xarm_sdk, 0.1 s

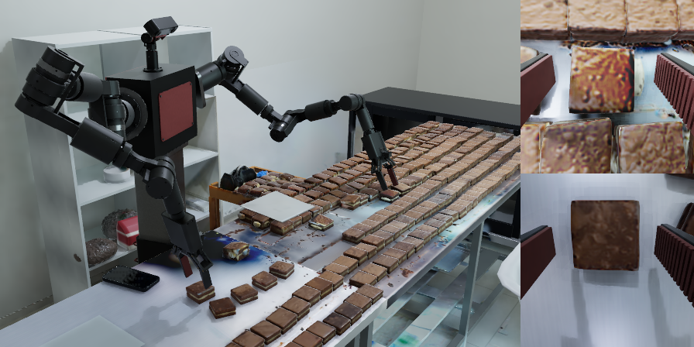R 324 -486 55, 11 24 -96, 91 -42 0, 73. L 719 401 54, 45 -24 -86, -36 -93 7, 75. Camera 940 -1674 846, -32 88 -34, 94 34 0
right.set_servo_cartesian([324.0, -485.7, 55.0, -179.8, -15.3, 65.4])
right.set_gripper_position(728)
left.set_servo_cartesian([718.8, 401.5, 53.5, 175.5, -30.6, -18.7])
left.set_gripper_position(742)

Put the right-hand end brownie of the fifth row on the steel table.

right.set_servo_cartesian([324.0, -485.7, 55.0, -179.8, -15.3, 65.5])
right.set_gripper_position(737)
left.set_servo_cartesian([718.6, 403.6, 53.3, 177.5, -31.0, -20.2])
left.set_gripper_position(735)
